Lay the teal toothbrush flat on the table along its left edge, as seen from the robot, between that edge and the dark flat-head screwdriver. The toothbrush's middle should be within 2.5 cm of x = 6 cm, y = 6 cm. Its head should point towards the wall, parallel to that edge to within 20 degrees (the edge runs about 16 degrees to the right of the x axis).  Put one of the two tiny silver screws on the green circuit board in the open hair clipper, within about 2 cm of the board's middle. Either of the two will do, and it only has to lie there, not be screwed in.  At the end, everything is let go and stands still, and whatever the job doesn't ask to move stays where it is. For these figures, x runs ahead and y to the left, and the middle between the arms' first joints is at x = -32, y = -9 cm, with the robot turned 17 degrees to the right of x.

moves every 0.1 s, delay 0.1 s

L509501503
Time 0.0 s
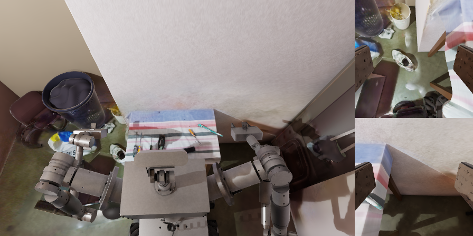C561 R591775393495562578600500506078e598752246 L378778384502583555600498499078e373769270

L518502505
L531504509498500500486
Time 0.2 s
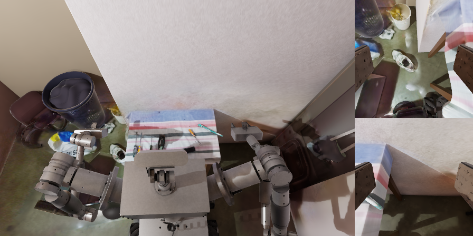C561 R591775393495562578600500506078e598752246 L381778386502583555600498499078e374769272

L541505512496500500486
L552505516493500500482
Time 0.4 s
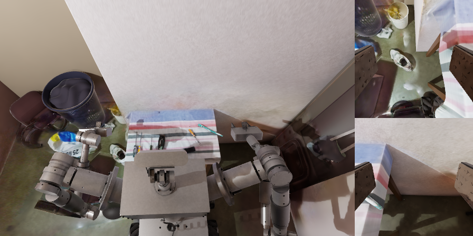C561 R591775393495562578600500506078e598752246 L389780388502585552600498500066e378771279

L557506517490499500486
L559504518488499500482e526502569
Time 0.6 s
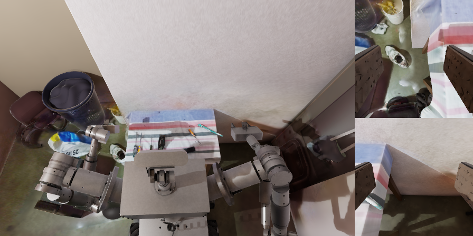C561 R591775393495562578600500506078e598752246 L400782392501589545600498501054e382772291

L559504519487499500486e526496570
L558504519486500501482
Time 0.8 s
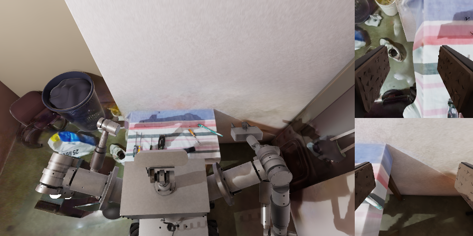C561 R591775393495562578600500506078e598752246 L412783396501593536600498502042e388772305

L559504518485500501486
L559503518486499500485
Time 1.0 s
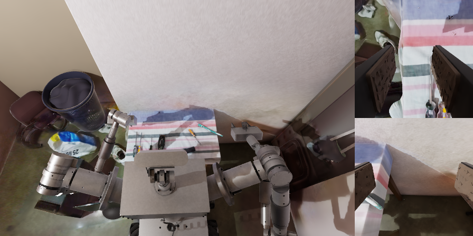C561 R591775393495562578600500506078e598752246 L424785399500597524600499502030e396769317

L560503518486499500489e529476554
L559504518487499500495e524473551
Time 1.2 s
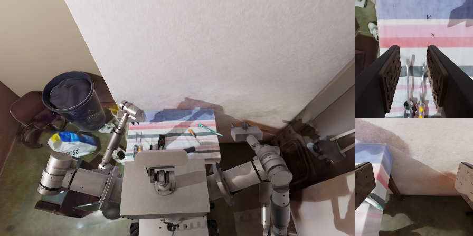C561 R591775393495562578600500506078e598752246 L437786403501599513600499503021e402765328

L556504520489500501500
L556507519493499501500
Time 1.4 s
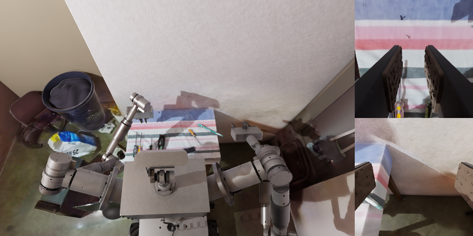C561 R591775393495562578600500506078e598752246 L448788407500600504600500504020e408759338

L557509517495499500500
L544517514e512480522
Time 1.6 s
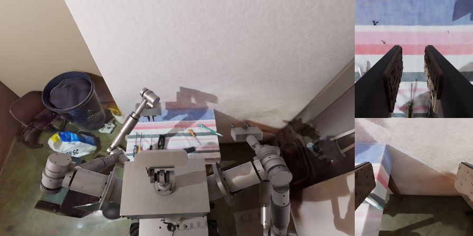C561 R591775393495562578600500506078e598752246 L460790411500600500600500504020e413754343

L533523511e503487516
L515523506
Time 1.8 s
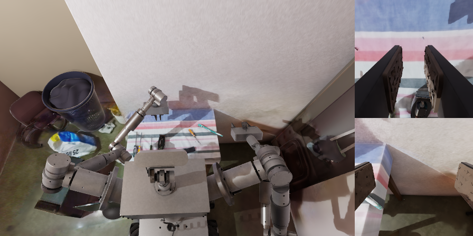C561 R591775393495562578600500506078e598752246 L467795414501600499600500504020e415751347

L505518503
L501510501
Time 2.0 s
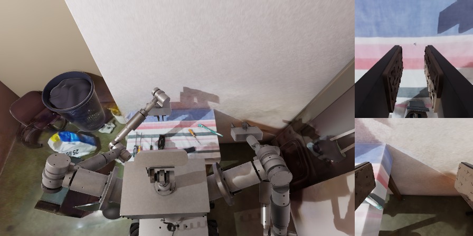C561 R591775393495562578600500506078e598752246 L469798414501600500600499504020e415750347

L500503500e495500503
Le495499503
